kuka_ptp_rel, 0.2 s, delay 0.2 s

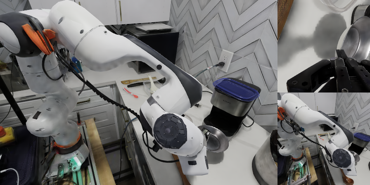R joints -32 2 -15 -129 60 137 -14, 475 -372 98, 65 14 -75, 73 16 66, 2. Camera 119 -564 582, 36 74 -57, 90 -44 -2

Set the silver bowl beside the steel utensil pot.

PTP_REL {A1 0.59, A2 2.02, A3 0.53, A4 0.67, A5 3.88, A6 3.31, A7 -0.09}
GRIP(0.3)
